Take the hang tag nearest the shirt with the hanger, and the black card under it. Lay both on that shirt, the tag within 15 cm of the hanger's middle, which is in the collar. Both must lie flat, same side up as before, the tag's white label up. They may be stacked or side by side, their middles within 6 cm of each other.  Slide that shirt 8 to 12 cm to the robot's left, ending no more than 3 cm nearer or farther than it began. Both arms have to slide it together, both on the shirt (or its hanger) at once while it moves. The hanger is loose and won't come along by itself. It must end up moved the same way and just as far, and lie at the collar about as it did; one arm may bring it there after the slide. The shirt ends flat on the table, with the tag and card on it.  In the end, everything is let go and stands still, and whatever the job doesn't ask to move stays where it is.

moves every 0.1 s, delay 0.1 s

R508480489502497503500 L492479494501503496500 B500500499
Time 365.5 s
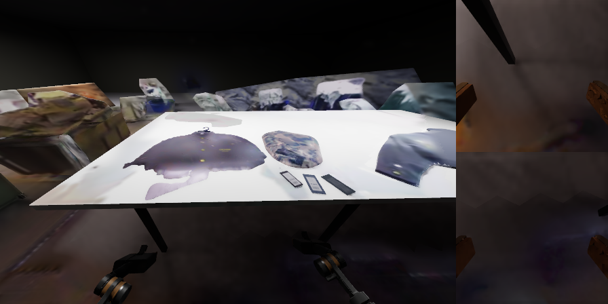C532 R607711342501582557600501498072e614645222 L392714325497581559600501504072e389645204 E500532

R514464474502494508500 L486459488502506492500
R519458472503493508500e561481469 L480454486503508493500
R520460470503493508500e569473470 L481453485503508492500
R520459470502492507500 L480453485502508492500
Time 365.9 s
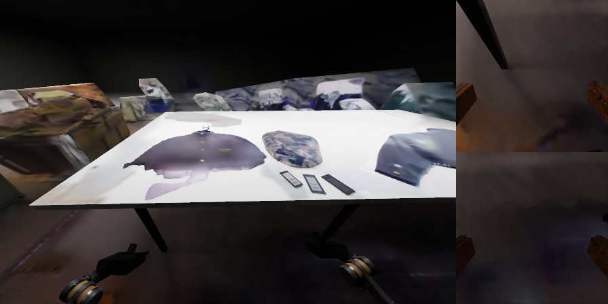C532 R612695334487579560599511507072e631640214 L387697320512578562599489495072e371639198 E500532

R522459471502493507500 L479454486502508493500
R522457473503493507500e563452474 L481454486502507493500
R520458473503493507500e571435478 L480455485501507493500
R519457474502493507500 L483453487502508492500
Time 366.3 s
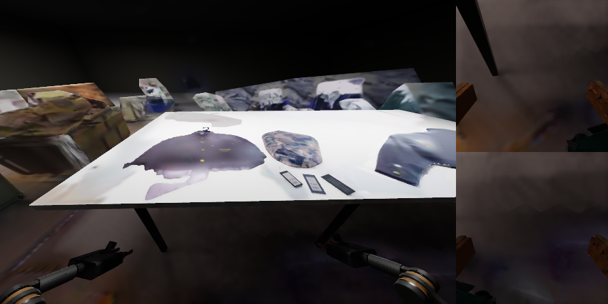C532 R620676324471573562596523519072e657621204 L379676315529572563596477483072e345621193 E500532

R518455476502492506500 L485452488502508493500
R514451481502494505500e556401502 L487451490501505496500
R515451484500496501500e538409505 L489450493500502498500
R509451487 L492449496
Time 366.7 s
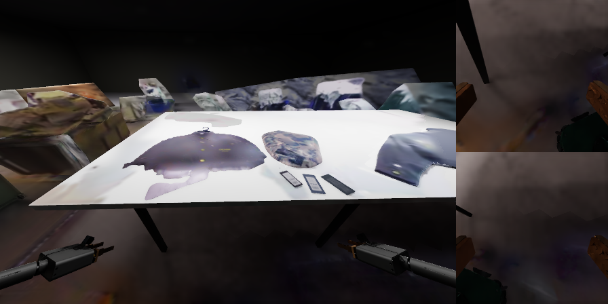C532 R627654316458567561591530529072e681585201 L374653310541567562591470472072e328598191 E500532

R505449490 L495449497
R502447495e508436501 L495446500
R500448496e504447499 L498446500
R500449496 L499446501
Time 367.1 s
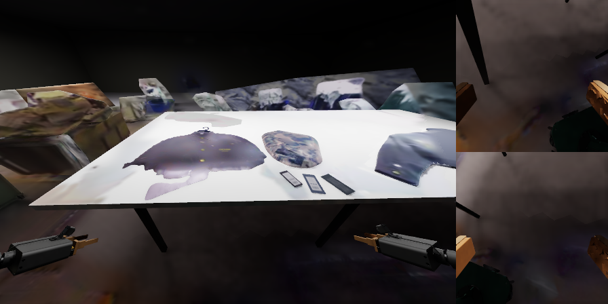C532 R628631313457567561590531530072e687559201 L372631308542567561591469472072e326593190 E500532

R500448497 L499445502
R500446501 L500445503
R499447501 L501446504
R495446506499501498500 L504447508499498502500
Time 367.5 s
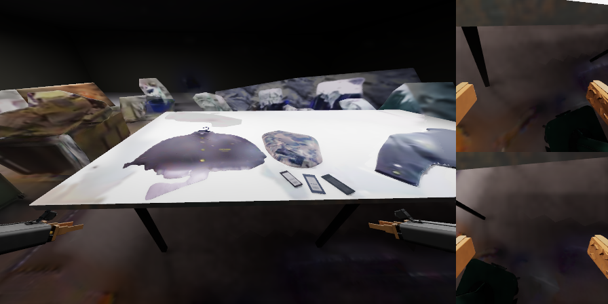C532 R628609312457568560591531529072e687551199 L372608308542567561591468472072e322589198 E500532

R491447509497503497500 L508447511497497503500
R485449513494503495495 L513448516494496505500
R482453517492504493495 L517451519492495507500
R479454519492504492495 L519453520492496508500
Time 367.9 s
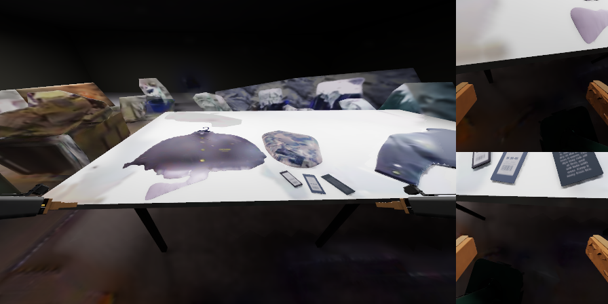C532 R623586317464575556593528522069e688538209 L377587313535574557594471480072e315573217 E500532

R479454520492504492500 L520453521492495508500
R488475511496502496500 L511473512495497505500
R495495503 L503492503
R500502499
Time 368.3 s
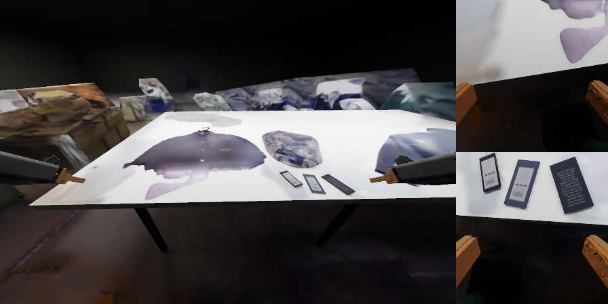C532 R617571323474581552597521515065e683519225 L383572320525582552597479486072e314546235 E500532

R500502499
hold
R500501498
R500501499
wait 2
R501500502499500499500e498497504
R505501508497500497500e495490512
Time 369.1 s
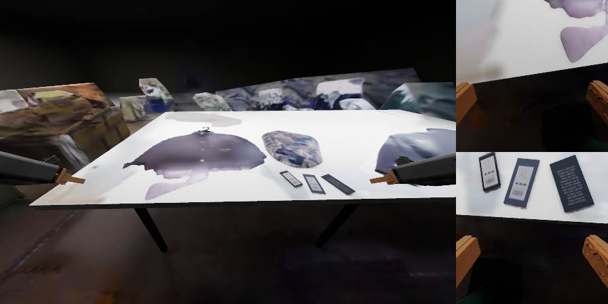C532 R617572323474581552597521515065e683519225 L383572320525582551597479486072e314546235 E500532

R509502517495501494500e491483523
R511503526494501491500e485477534
R509504532493499490500e479474543
R504503537491498489500e472473552
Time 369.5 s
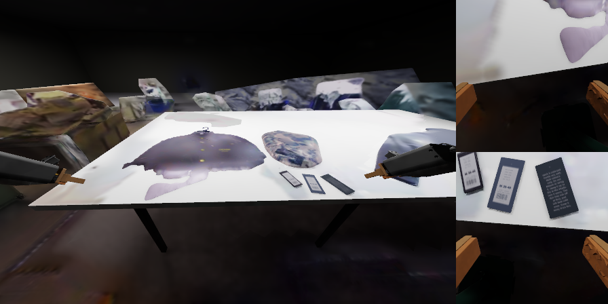C532 R621573332483587545598512513065e678511237 L383572320525582551597479486072e314546235 E500532

R498503541490498488500e466475560
R486505543490497489500e458480566
R474509543489496491500e452487567
R464512539489494492500e448494565
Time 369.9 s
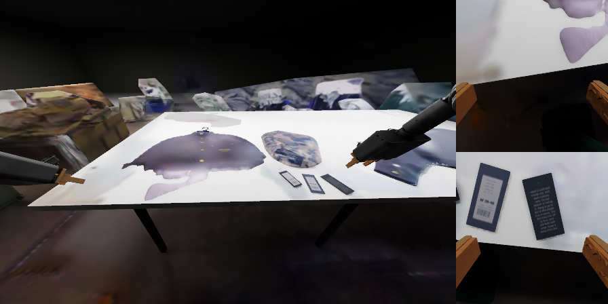C532 R619574349497595531599498516065e662502261 L383572320525582551597479486072e314546235 E500532

R454516535489493494500e444501563
R448518530490493497500e444508556
R444520523490493498500e444513549
R442522515490493499500e446516542
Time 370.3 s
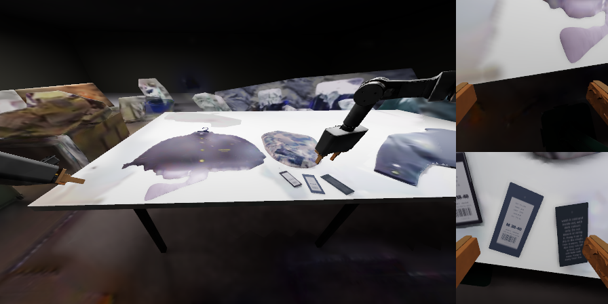C532 R599581362503599515596493526065e639503286 L383572320525582551597479486072e314546235 E500532

R445521509491494501500e452517533
R453518504493495501500e460515524
R465515501494496501500e471513517
R480508500497497501500e484508509
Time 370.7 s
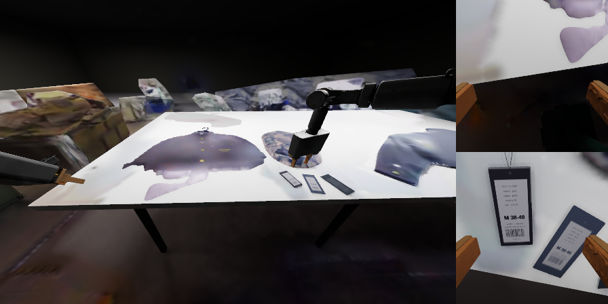C532 R580588365502600504594497534065e621508299 L383572320525582551597479486072e314546235 E500532

R492503500e494502503
hold
hold
hold
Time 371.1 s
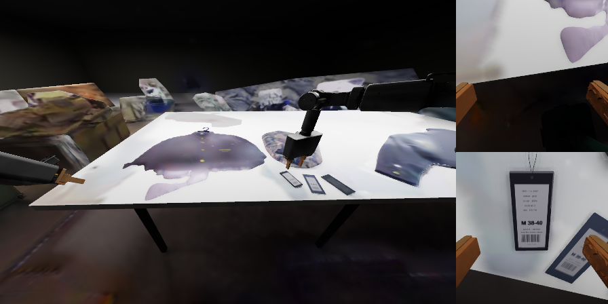C532 R574590365501600501593499536065e617511301 L383572320525582551597479486072e314546235 E500532

hold
R501516500e503507503
R501546497e509519508
R502551493e510521508
R502525495e505510504
R501506498
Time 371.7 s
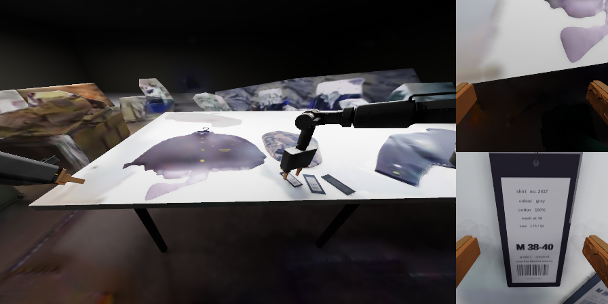C532 R575606364501600501593499537065e619517304 L383572320525582551597479486072e314546235 E500532

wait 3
R500501500
R499502500
R500502500
R500502500
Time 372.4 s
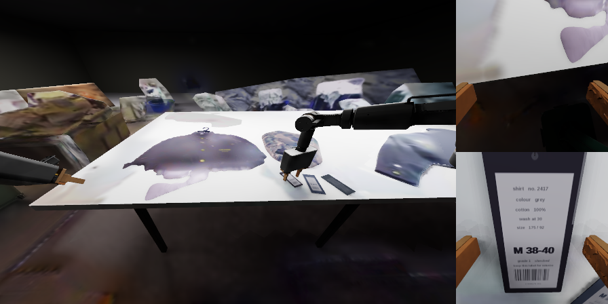C532 R575607364501600501593499536065e619517304 L383572320525582551597479486072e314546235 E500532

R500502500
R500502500e495496499
R500502500e495496499
R501503500
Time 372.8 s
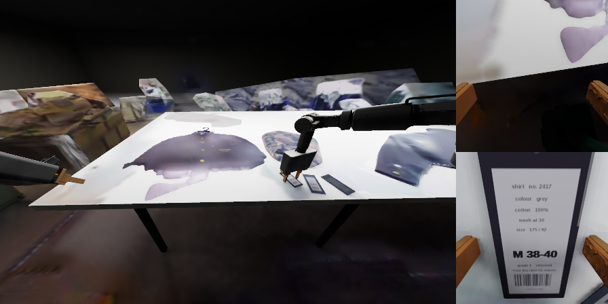C532 R575609363501600500593499536065e619517304 L383572320525582551597479486072e314546235 E500532

R500503500
R500502499
R500502500
R500502500
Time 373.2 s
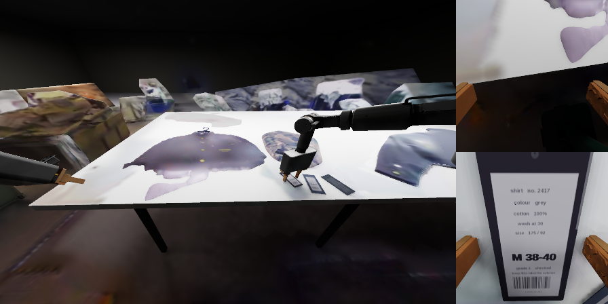C532 R575609364500600501593499536065e619516304 L383572320525582551597479486072e314546235 E500532

R500503500
R500503500
R500502500
R500500500
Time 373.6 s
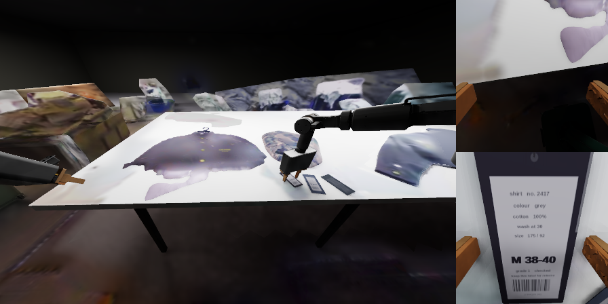C532 R575609364500600501593499536065e619516304 L383572320525582551597479486072e314546235 E500532

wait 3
R500500500500500500495
R500500500500500500495
R500500500500500500489
R500500500500500500489
R501500500500500500489
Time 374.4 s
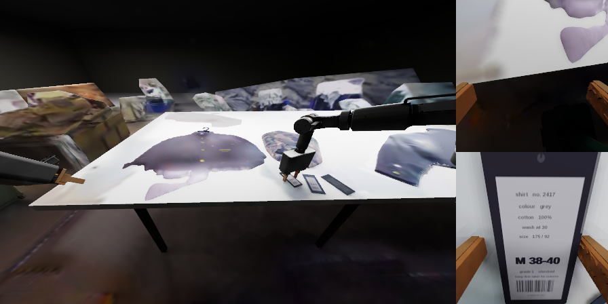C532 R574609364500600501593499537057e618516304 L383572320525582551597479486072e314546235 E500532

R501500500500500500489
R501500500500500500489
R500500500500500500489
R500500500500500500495
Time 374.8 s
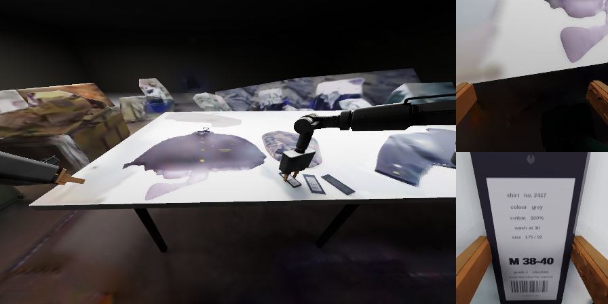C532 R574609364500600501593500537047e618516304 L383572320525582551597479486072e314546235 E500532

R501500500500500500495
R501490500500500500495
R500480500500500500505
R510465493500508500500
